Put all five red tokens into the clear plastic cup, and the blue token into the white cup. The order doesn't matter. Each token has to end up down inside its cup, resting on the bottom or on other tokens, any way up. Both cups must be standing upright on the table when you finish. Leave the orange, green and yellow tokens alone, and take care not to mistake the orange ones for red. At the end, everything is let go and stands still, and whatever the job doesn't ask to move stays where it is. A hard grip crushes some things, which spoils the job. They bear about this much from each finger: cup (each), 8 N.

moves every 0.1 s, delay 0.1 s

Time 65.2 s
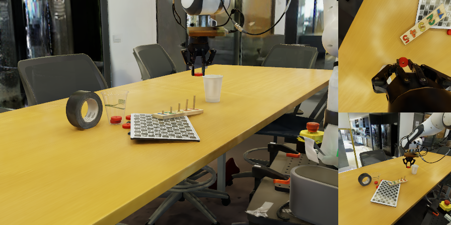C513 R527548632500600501401500486037e591437539

R462496475
R460497474
R460498474
R460499475500498499490
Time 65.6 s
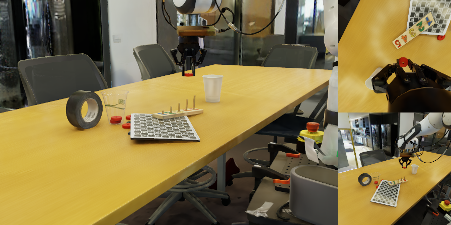C513 R517547624500600501401500485037e589437537

R460500476
R460501477
R459502478
R459503478499499499490
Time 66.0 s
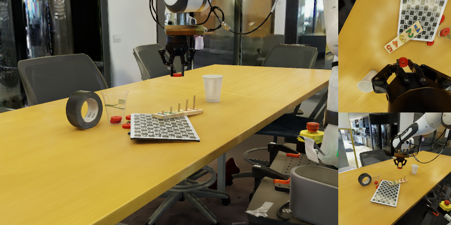C513 R506546615499600501401500483037e586437535

R458504478
R457505478500498499490
R457505478
R457505478
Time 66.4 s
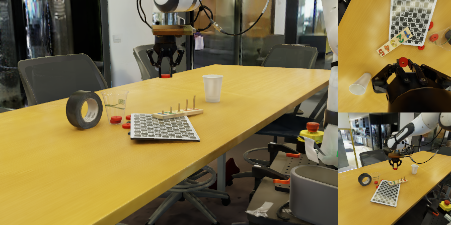C513 R495545607499600501402499482037e583438534

R457504478
R456504478499499499490
R456504478
R455505478499498499490
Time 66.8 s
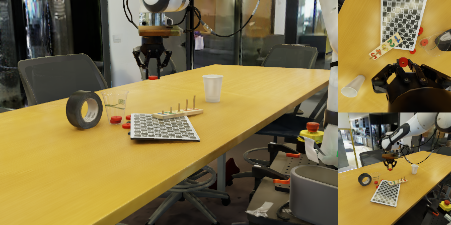C513 R484545598499600501402499481037e578440533

R455505478
R455505478
R455505477500498498490
R457505479
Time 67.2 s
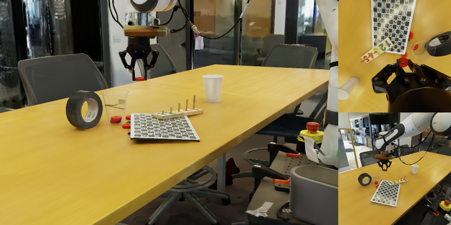C513 R472545590499600501402499480037e573444532

R461506482
R466506486
R475506493
R479506495
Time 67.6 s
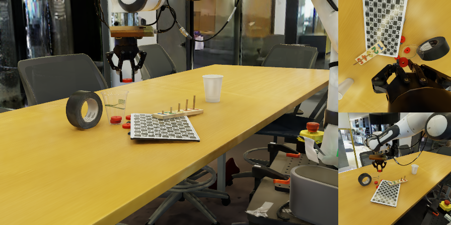C513 R463545584500600502402500479037e568447531

R481505495
R482505494
R482505494
R483505494
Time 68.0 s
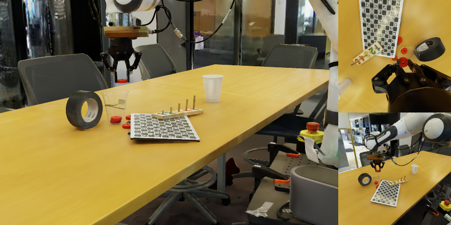C513 R459545582500600502402500479037e565450531

R484506494
R485506495499499499490
R486506495
R488506497
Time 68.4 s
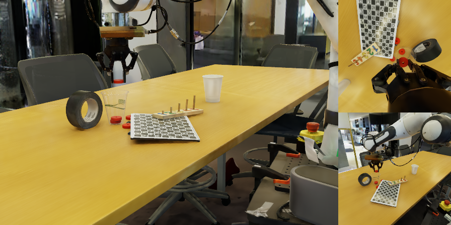C513 R456545580500600502402500478037e564451531

R490506498
R492505499
R493505499
R494505499
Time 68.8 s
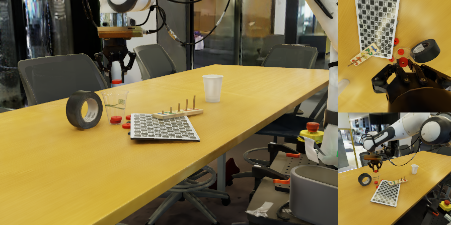C513 R455545580500600502402501478037e563452531

R494505500
R496504500
R498502501
hold
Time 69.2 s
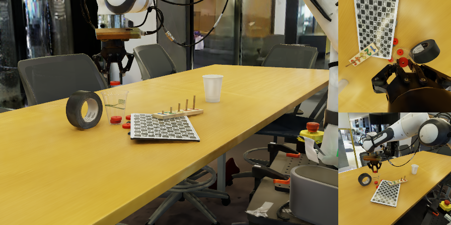C513 R454547579501600501403501478037e561454531

hold
R501498501
hold
hold
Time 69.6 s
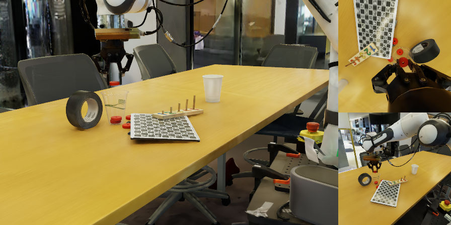C513 R453547580501600501402501478037e561454531

hold
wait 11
R502510499
R502520499
R502530499
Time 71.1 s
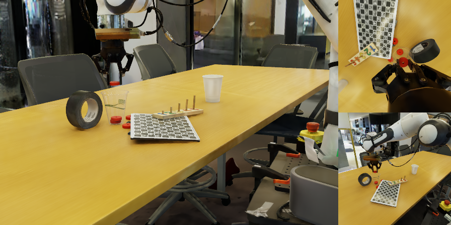C513 R454547580501600501402501478037e561454532

R499536500
R496536501
R495533502
R494525502501500503490
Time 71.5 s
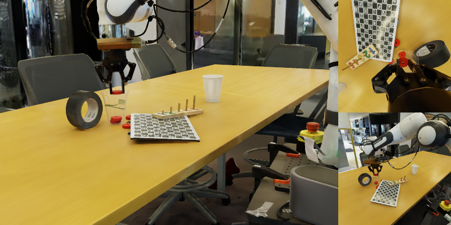C513 R455556579503600500403503478037e560456532

R494518502501500503490
R494511502501500503490
R494506502
R494505502501500503514
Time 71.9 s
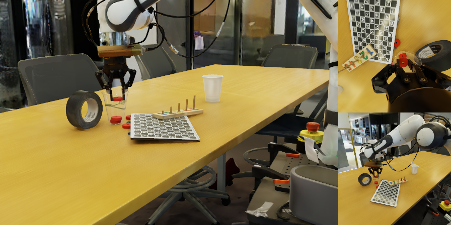C513 R455560579503600500403503478037e559457532

R494504502501500503505
R495504502501500502505
R495505502
R496505501
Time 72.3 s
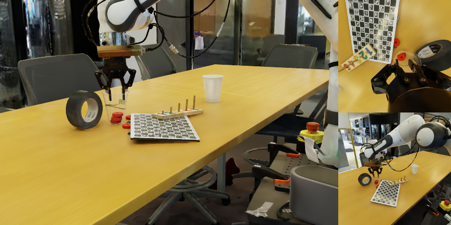C513 R455560579502600501402502478041e559457532

R497504501
R498503500
hold
hold
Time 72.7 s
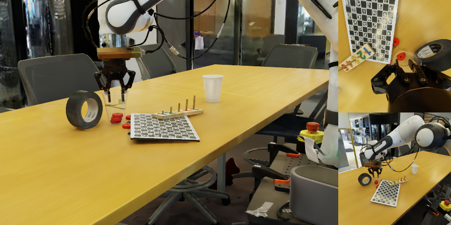C513 R454561580501600501403501478041e559457532

hold
R500485500
R500471500
R501457505
R504448508
R510455520496500498500
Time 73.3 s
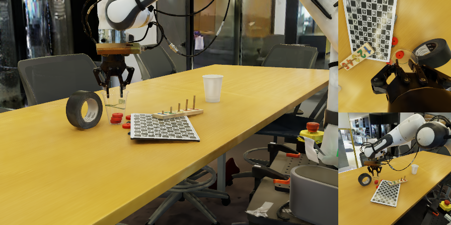C513 R453556580499600502402500478041e560456533

R515467532493500497500
R517482541490500496516
R515492544487499496516
R511498542486499497514
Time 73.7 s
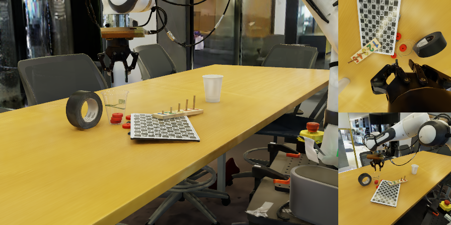C513 R458546589502600498402501480048e562456536

R506501541485498498500
R503510534485498498500
R501518528485498499500
R497529512489498500500
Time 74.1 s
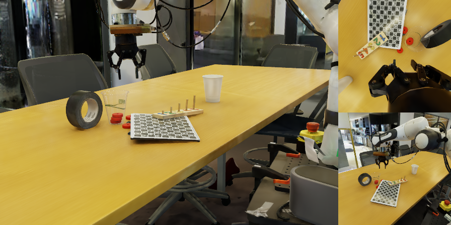C513 R464547603505599487402503481058e560463545

R495538499492498500500
R495541487494497500500
R493541482496497501500
R495540481497497502500
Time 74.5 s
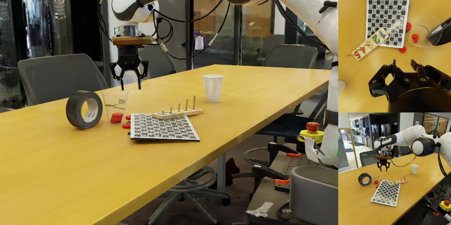C513 R465559605507598481402503481058e558472550

R498538482498498502500
R500528485498498502500
R501523486498498502500
R502518487498499502500
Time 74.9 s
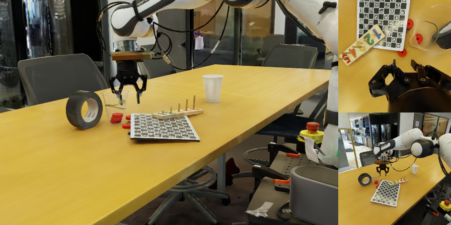C513 R464570602506598481402503480058e557474549

R502516488497499502500
R502514488497499501500
R501511489497498501500
R500509490498498502500
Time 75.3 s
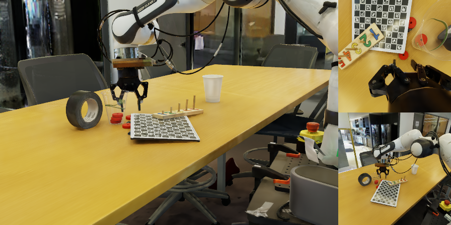C513 R465576600506598480402503481058e556474549

R499508489498498502500
R500508489498498502500
R500505489
R500503489
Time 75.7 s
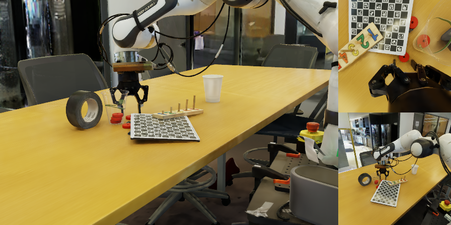C513 R465579598506598481402502480058e556474549

R500502489
R501500491
R501498492
R501497493
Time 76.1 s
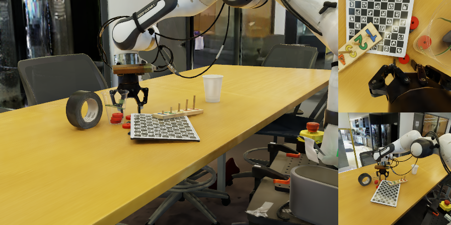C513 R465580597506598481402502480058e556474548

R501497493
R501497493
R502497494
R502497496
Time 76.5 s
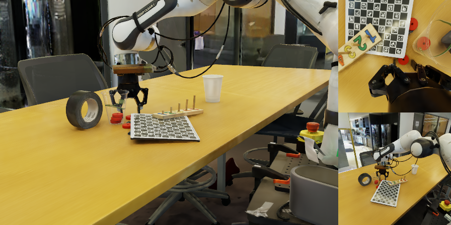C513 R464581596505598479402501479058e556473548

R502497498
R502497500
R501498502
hold
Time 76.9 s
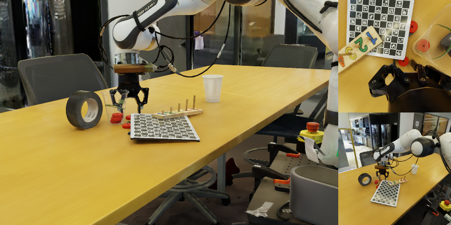C513 R465580595505598478402500479058e556472548

hold
hold
hold
hold
R499501500500500500460
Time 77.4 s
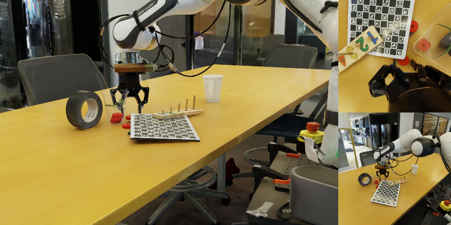C513 R465579595505598479402500479058e556472548

R499501500500500500460
R499501500500501500460
R499501500500501500460
R499501500500501500463
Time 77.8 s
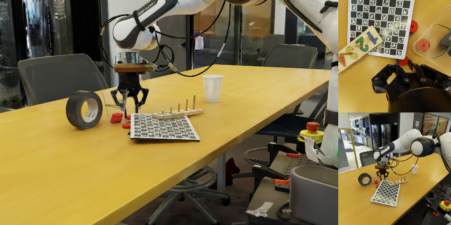C513 R465579595505598479402500479037e556472547

R500501500500500500463
R500501500500500500463
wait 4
R498500507
R497499513
R496498518
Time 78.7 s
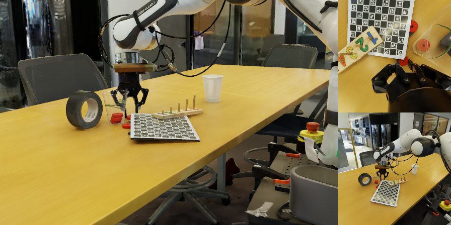C513 R465579595505598479402500479037e556472548

R494497521
R494494518
R495491513
R496479510
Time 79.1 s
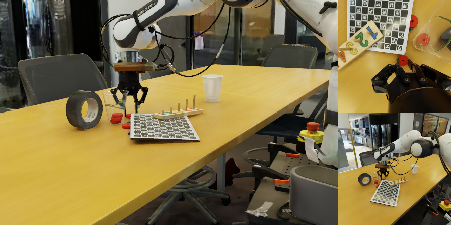C513 R464579600504598480402500480037e556474549

R497467508
R498457508
R499451508
R502448508
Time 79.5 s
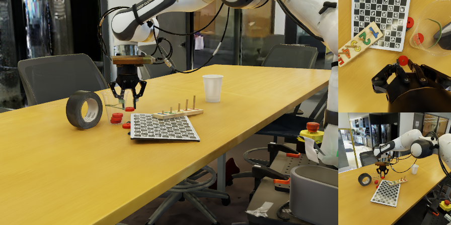C513 R463572601504598480402499479037e556474549

R503447507
R504448507501498499490
R504449506504497499490
R500455494506495499490
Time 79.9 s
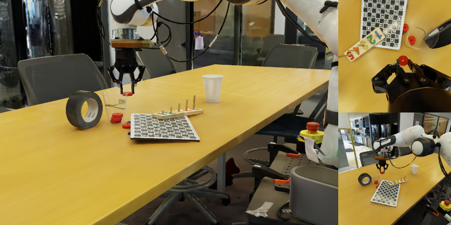C513 R461558603502598480402498479037e558471548

R498461481508494499490
R496474468509493499490
R497485461510493499490
R499494462511494499490
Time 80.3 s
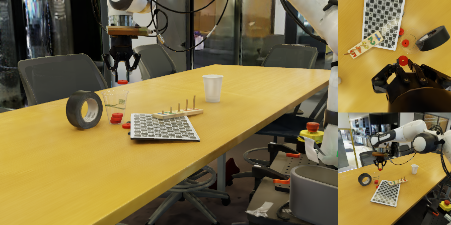C513 R457547597501599486404497473037e559465544

R502498467510496499490
R505498474509497499490
R508497486506499499490
R509495491506499499490
